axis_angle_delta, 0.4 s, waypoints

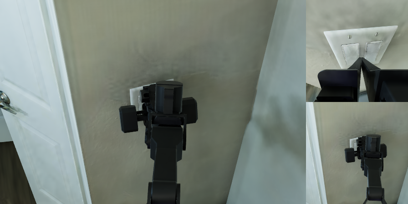R 594 15 192, 87 19 -45, 21 -98 0, 0. Camera -120 1 885, 73 2 -69, 2 -100 0

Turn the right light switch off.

position: 1.7 -2.4 -2.7; rotation: -0.79 0.49 0.38 0.3
